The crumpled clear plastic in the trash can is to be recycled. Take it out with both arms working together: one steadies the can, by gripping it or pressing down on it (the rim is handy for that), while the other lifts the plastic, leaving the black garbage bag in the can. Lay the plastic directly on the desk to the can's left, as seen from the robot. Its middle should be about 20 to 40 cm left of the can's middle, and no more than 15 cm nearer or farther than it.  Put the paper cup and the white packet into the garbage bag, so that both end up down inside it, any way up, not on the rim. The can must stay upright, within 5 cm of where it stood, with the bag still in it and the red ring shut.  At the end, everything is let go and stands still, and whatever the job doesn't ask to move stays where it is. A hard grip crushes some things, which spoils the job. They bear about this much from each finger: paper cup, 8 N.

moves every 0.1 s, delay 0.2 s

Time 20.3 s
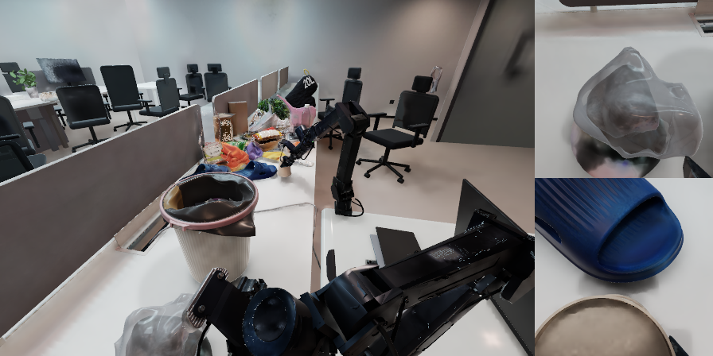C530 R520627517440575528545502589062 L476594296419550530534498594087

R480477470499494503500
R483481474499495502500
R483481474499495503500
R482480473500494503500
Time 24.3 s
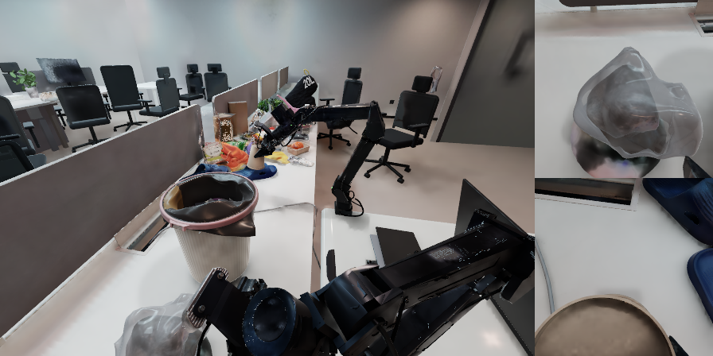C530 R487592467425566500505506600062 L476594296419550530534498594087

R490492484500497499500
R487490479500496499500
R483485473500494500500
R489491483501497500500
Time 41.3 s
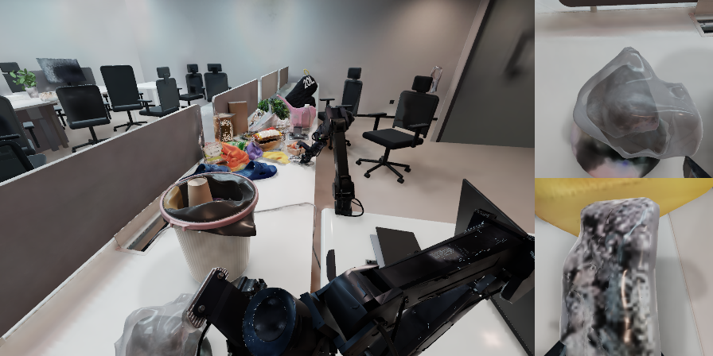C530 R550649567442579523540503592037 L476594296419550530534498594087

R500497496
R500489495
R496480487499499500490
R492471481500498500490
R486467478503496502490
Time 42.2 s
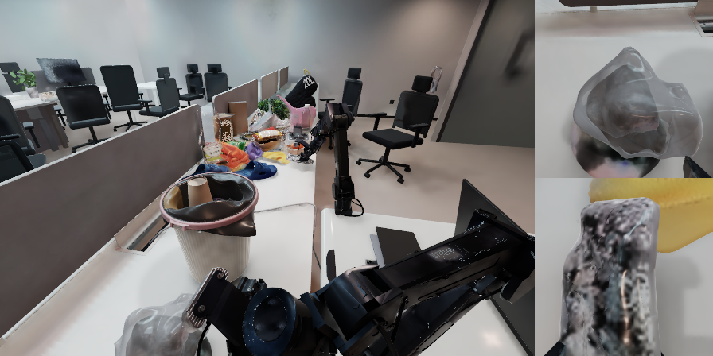C530 R545640553443581516536507593037 L476594296419550530534498594087

R482474474504494504490
R482474474504494504490
R481474472503494505490
R481475473503494505490
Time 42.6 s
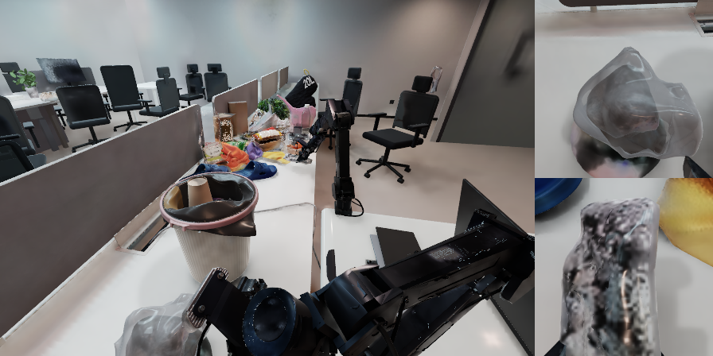C530 R541634542442581514531506595037 L476594296419550530534498594087

R481475472503494505490
R481476471503495505490
R481476472502495505490
R482477474502495505490
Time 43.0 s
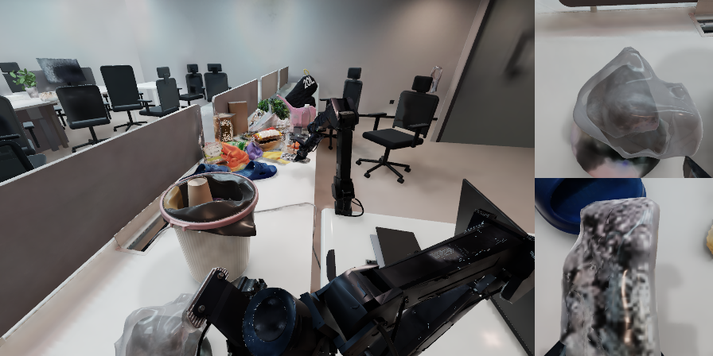C530 R535628530441580510524505597037 L476594296419550530534498594087

R484478477502496505490
R485481480502496505490
R487483484501497505490
R491486491501498504490
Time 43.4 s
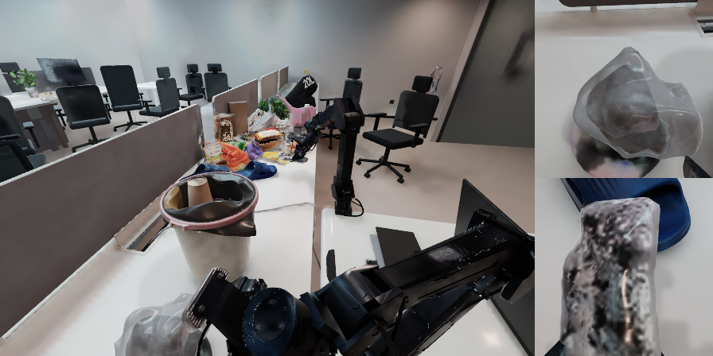C530 R531623520439579508520505598037 L476594296419550530534498594087

R492487493502498504490
R491487493502498504490
R491487493502498504490
R493488494502498504490
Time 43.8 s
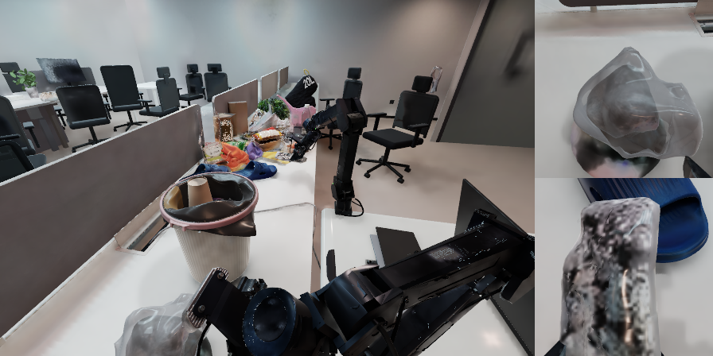C530 R529621516439579506518506598037 L476594296419550530534498594087

R494489495502498504490
R493489495502498504490
R492488495502498504490
R493489497502499504490
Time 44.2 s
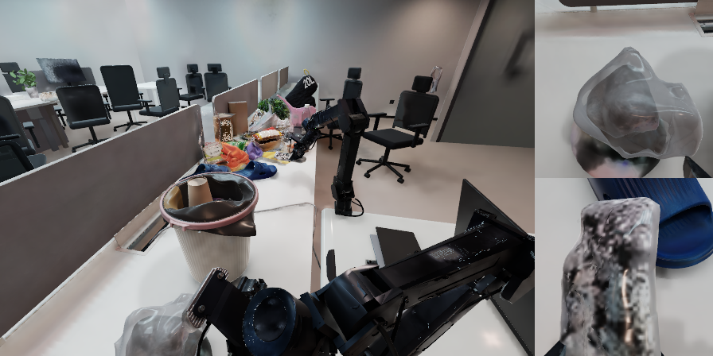C530 R528619514438578505516506599037 L476594296419550530534498594087

R495490499502499504490
R496492501502499504490
R496492502502499504490
R495491502502499504490
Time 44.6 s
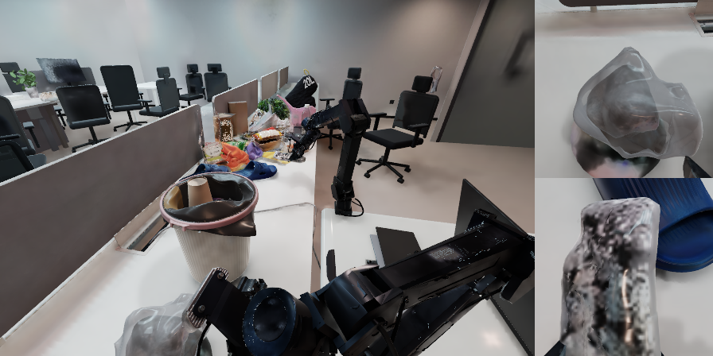C530 R527619512438578505516506599037 L476594296419550530534498594087

R495491502502499504490
R496492502502499503490
R497494502
R498497501
hold
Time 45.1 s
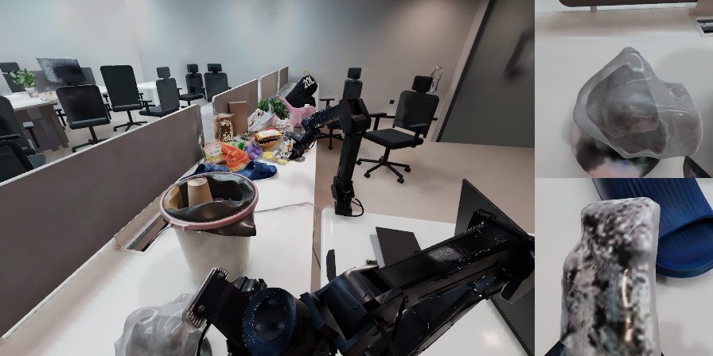C530 R526617512436577505515505599037 L476594296419550530534498594087

hold
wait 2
R495494489500499500490
R490489477500497501490
R487487468499496500490
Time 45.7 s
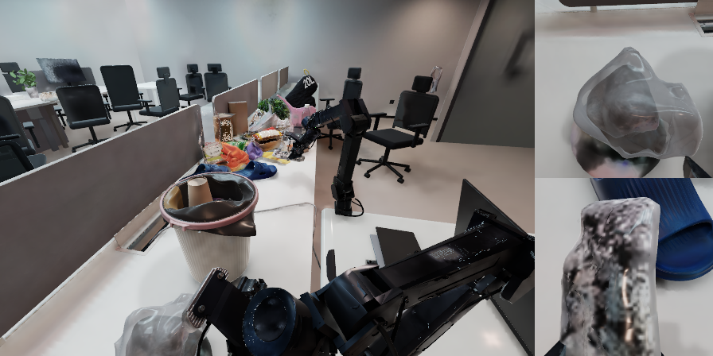C530 R525616512435576506514504599037 L476594296419550530534498594087

R487489466498496499490
R488490468498497499490
R490491469498497499490
R490491469499498498490
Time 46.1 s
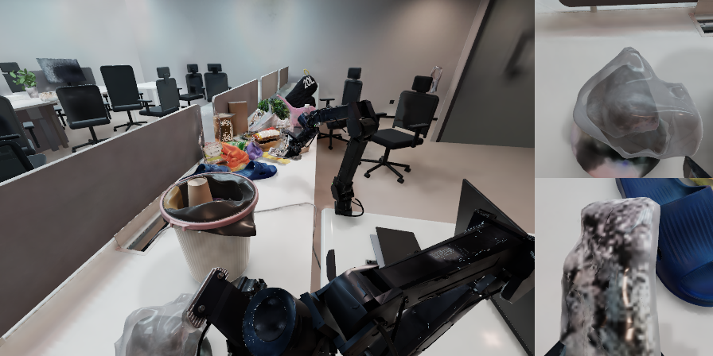C530 R519609500433574501507504600037 L476594296419550530534498594087

R489491468499498498490
R494496481
R495496482499499498490
R492494477499498498490
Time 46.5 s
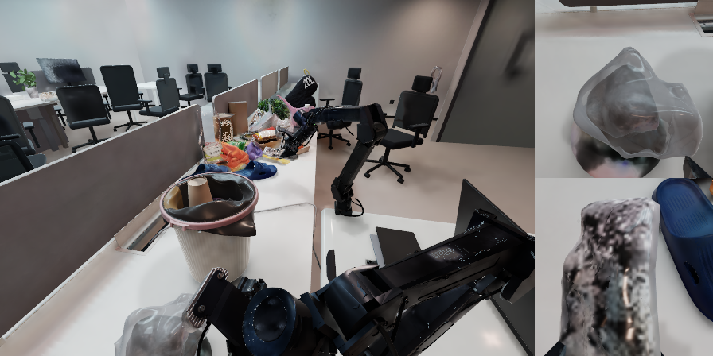C530 R514604488432573497501505600037 L476594296419550530534498594087

R488489469500497499490
R493493482
R493493483500500498490
R490492479500499498490
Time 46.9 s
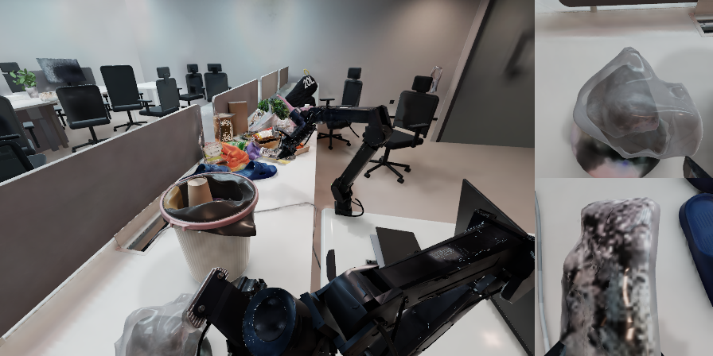C530 R510600477432573493496505600037 L476594296419550530534498594087

R487487471500497499490
R493492484
R493493484501500499490
R490491478501499499490
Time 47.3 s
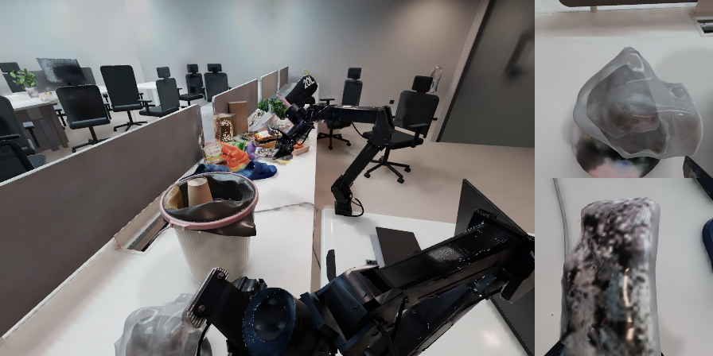C530 R506596468432572489490506599037 L476594296419550530534498594087

R486487472501498500490
R491492485
R491493486501501499490
R488490480502499499490
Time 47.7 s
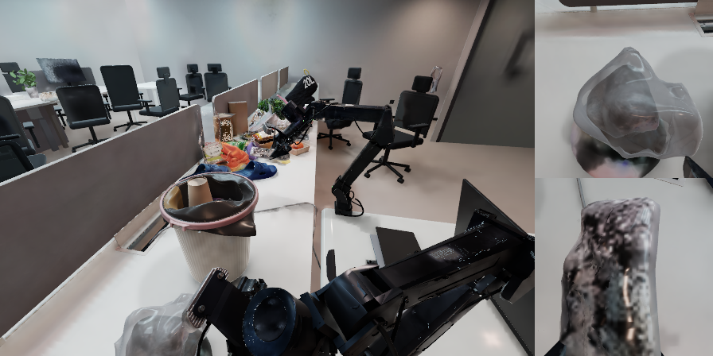C530 R502592458432572486486506599037 L476594296419550530534498594087

R485487472501497500490
R491493485
R491493486502501499490
R487490480502500499490
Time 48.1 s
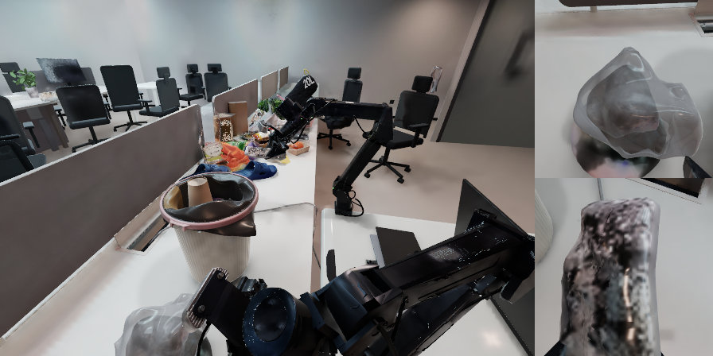C530 R498587449433572482481506598037 L476594296419550530534498594087

R484487473502498500490
R490493485
R490493485502500500490
R487490480502499500490
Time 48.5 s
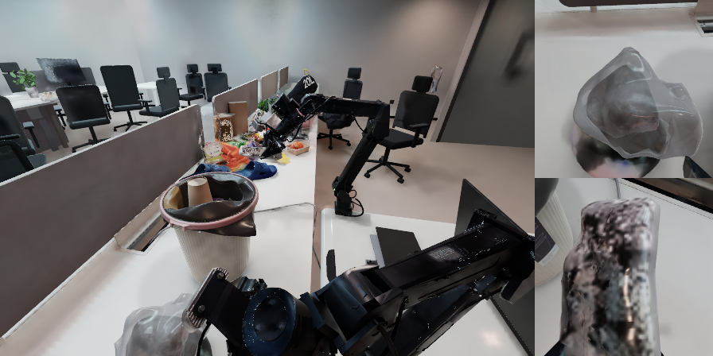C530 R493582439433572480476506597037 L476594296419550530534498594087

R483487473501498501490
R489493485
R489493485502501500490
R486489480502500501490
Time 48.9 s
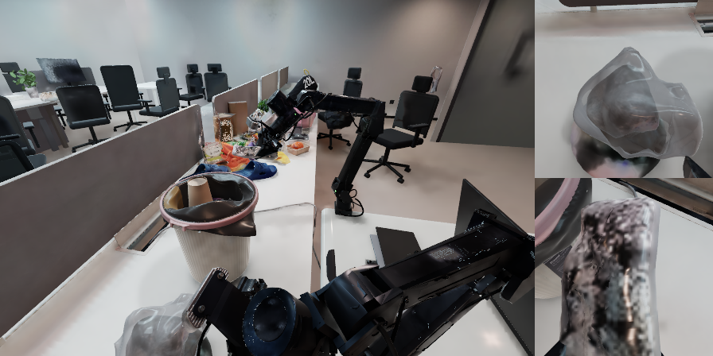C530 R489578430434571476472506596037 L476594296419550530534498594087

R483487472502498501490
R489493485
R489495484502500500490
R486494478502499501490
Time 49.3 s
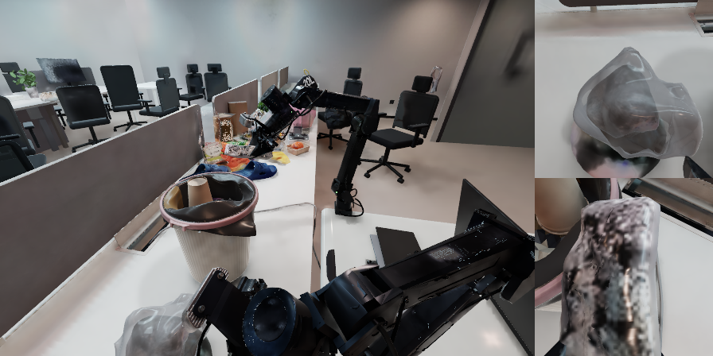C530 R485574420434571473468506594037 L476594296419550530534498594087

R482491470502497502490
R481495471502498501490
R481497471502499501490
R482500471502499501490
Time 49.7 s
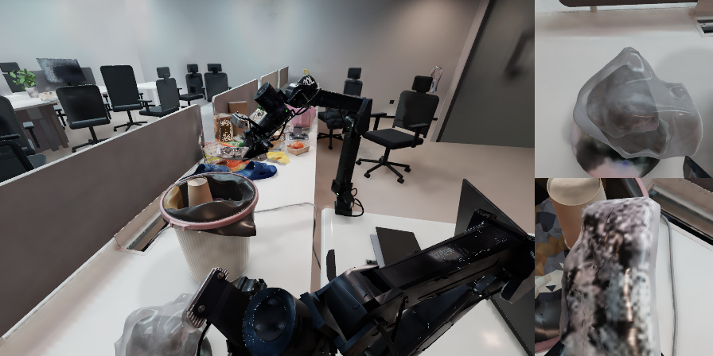C530 R479571409435570470463505593037 L476594296419550530534498594087

R482501470502498501490
R482501470502498502490
R481502469502498502490
R487501483
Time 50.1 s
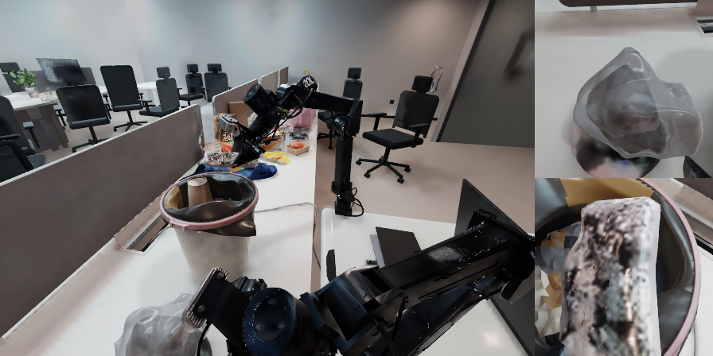C530 R473571395437570466457505590037 L476594296419550530534498594087

R487502483502500501490
R484501477502499502490
R483504470502498502490
R484513473503498498490
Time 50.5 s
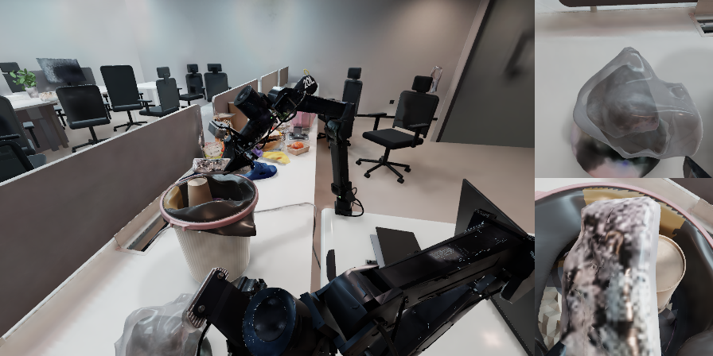C530 R468571385437569464453504588037 L476594296419550530534498594087

R484518476504499497490
R490530486507500493490
R495538494508501490490
R498526501506502493490
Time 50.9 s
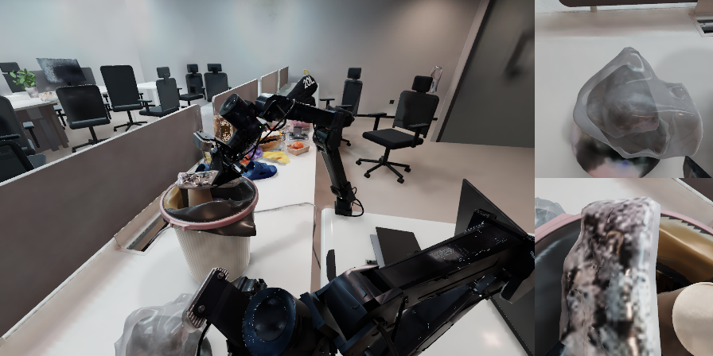C530 R463579374444575464449504586037 L476594296419550530534498594087

R498525504506502494490
R498527504506502494490
R498531504507502493490
R498530505506502493490
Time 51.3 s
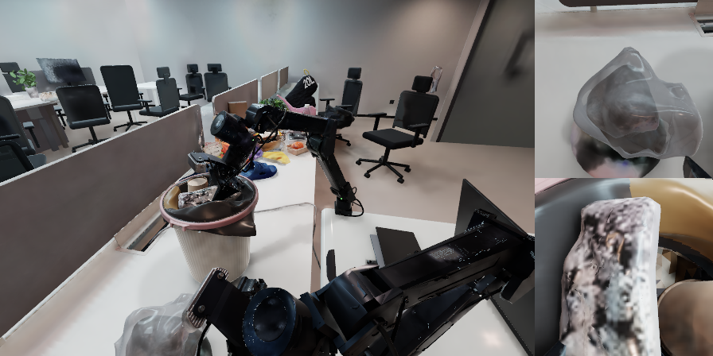C530 R464587374451581467450504586037 L476594296419550530534498594087

R498522505505502496490
R498515504504501498490
R497509503503501500516
R497505503502501501516
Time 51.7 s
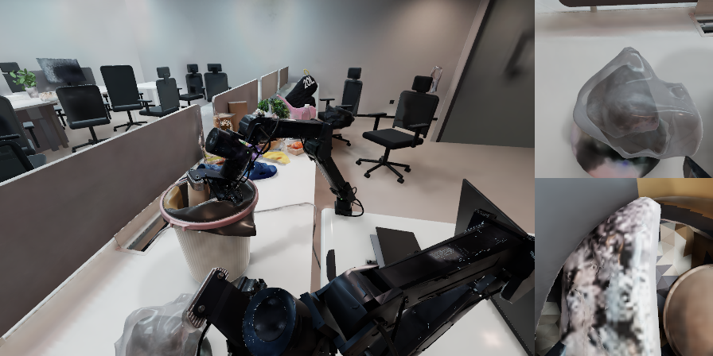C530 R464596374457586472450504587038 L476594296419550530534498594087

R496503503502501501513
R497500503
R497500503
R498503504
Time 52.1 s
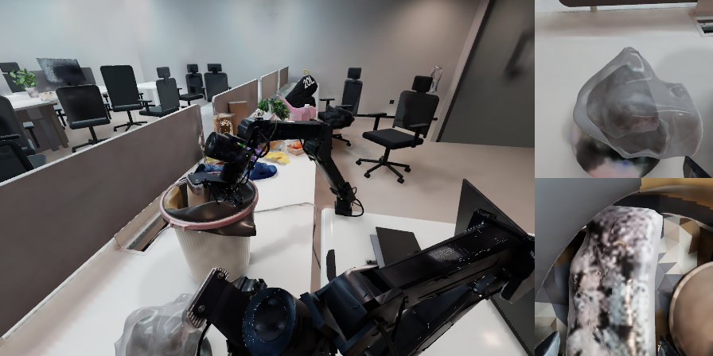C530 R464596374457586472450504587051 L476594296419550530534498594087

R498503504
R500493504500501502500
R502482503499501504500
R507467505497501507500
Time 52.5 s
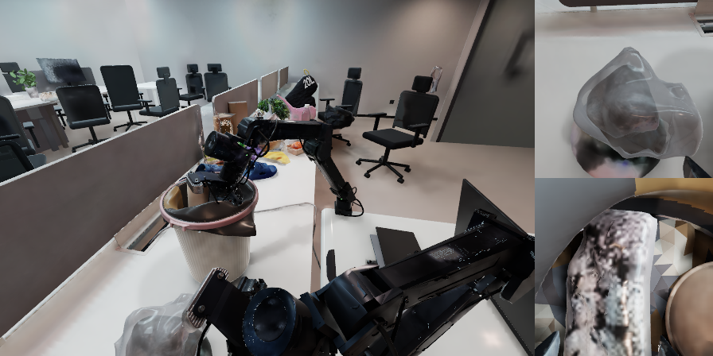C530 R463597375457586473451503587051 L476594296419550530534498594087

R512456507496500508500
R517451508495500508500
R520454510496500507500
R521461510497500505500
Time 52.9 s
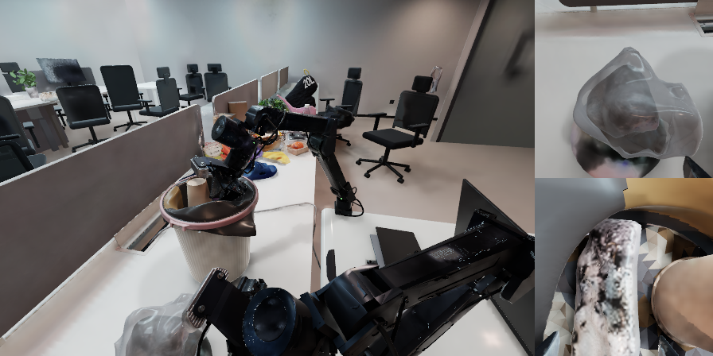C530 R467584377450581470451502587051 L476594296419550530534498594087

R519467510498500504500
R511482506
R505492502
R502498500
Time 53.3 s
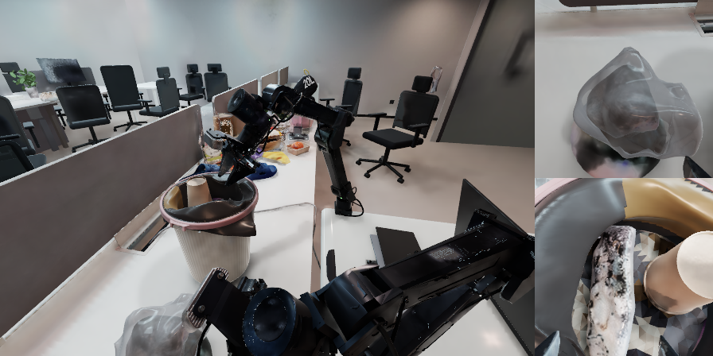C530 R473572381446577467451502587051 L476594296419550530534498594087

R501498500
R501498499
R501497499
R501497499
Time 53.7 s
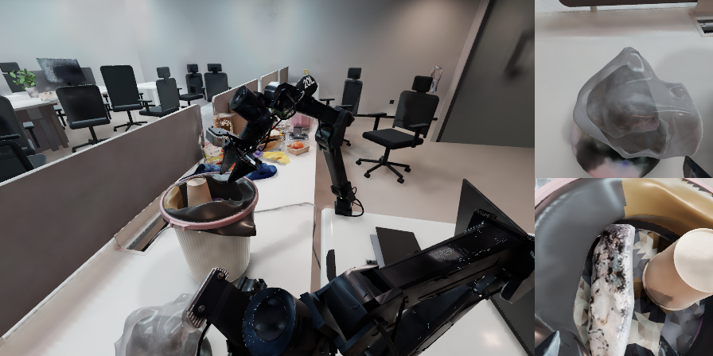C530 R473572381446578467451502587051 L476594296419550530534498594087

R500498500
hold
hold
hold
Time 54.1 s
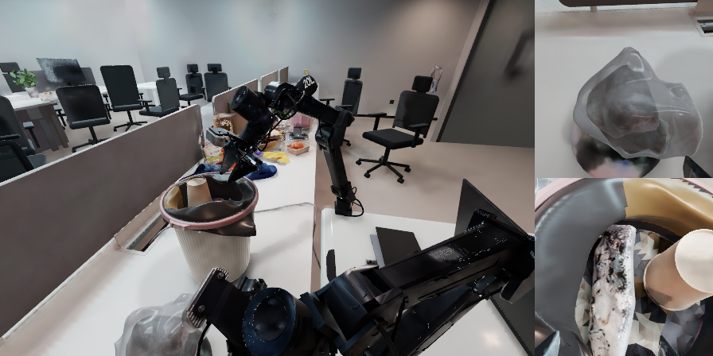C530 R474572381446577467451502587051 L476594296419550530534498594087

hold
hold
hold
hold
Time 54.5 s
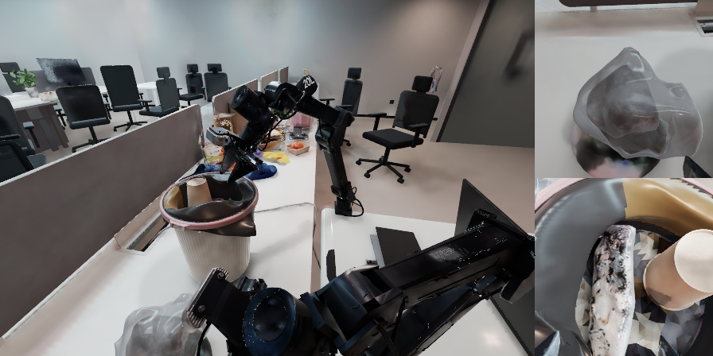C530 R474571381446577467451502587051 L476594296419550530534498594087

hold
hold
hold
hold
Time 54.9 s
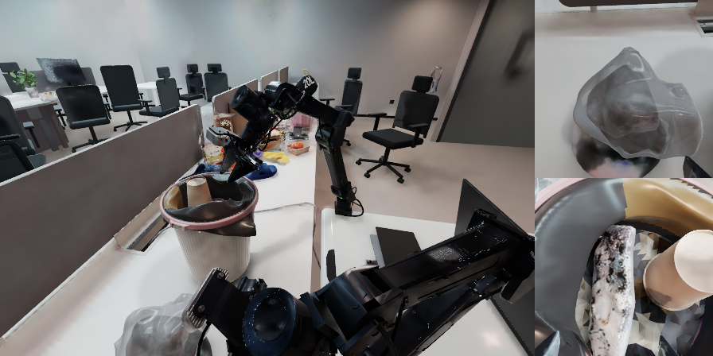C530 R474571381445577467451502587051 L476594296419550530534498594087

hold
hold
hold
hold
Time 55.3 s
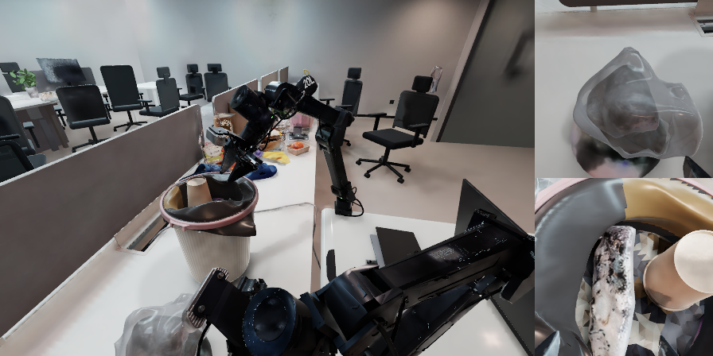C530 R474571381445577467451502587051 L476594296419550530534498594087

done
